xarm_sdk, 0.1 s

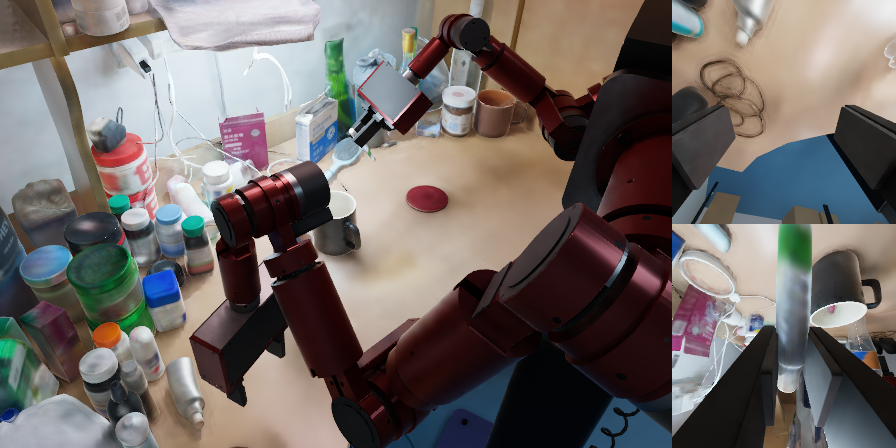R 519 -97 181, 40 62 -67, -84 54 0, 15. L 377 435 141, 0 0 -100, 0 -100 0, 77. Camera 57 750 798, 39 -64 -66, -85 -52 0
right.set_servo_cartesian([518.8, -96.5, 180.8, -179.7, 47.6, -122.8])
right.set_gripper_position(168)
left.set_servo_cartesian([376.6, 434.5, 141.1, 179.7, -0.1, 0.3])
left.set_gripper_position(844)

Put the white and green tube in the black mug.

right.set_servo_cartesian([519.6, -90.2, 183.6, -180.3, 49.2, -124.3])
right.set_gripper_position(134)
